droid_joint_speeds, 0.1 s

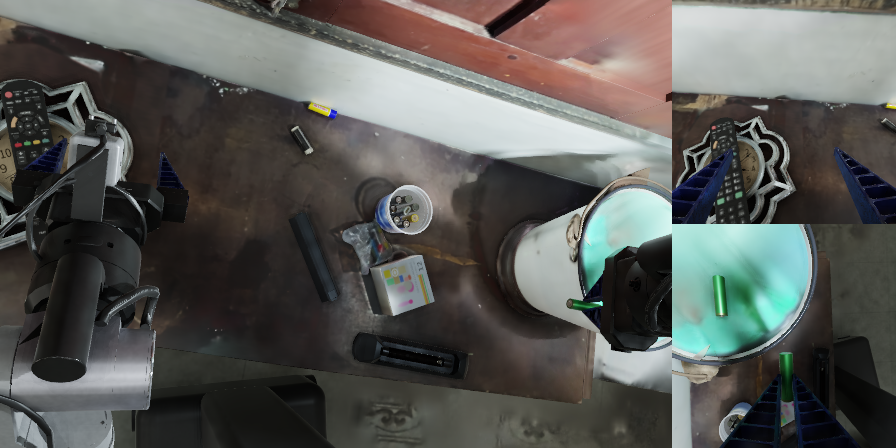R joints -93 -99 76 -129 -100 99 65, 237 -368 282, -14 -37 -92, -97 22 6, 13. L joints -7 9 8 -137 13 83 91, 439 232 201, 80 -9 -60, -11 -99 1, 103. Camera 297 200 866, 8 -34 -94, -3 -94 33

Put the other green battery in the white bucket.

[0.04, -0.41, 0.01, 0.18, 0.12, -0.08, -0.64, 1.00, 0.00, 0.00, 0.00, 0.00, 0.00, 0.00, 0.00, 0.00]
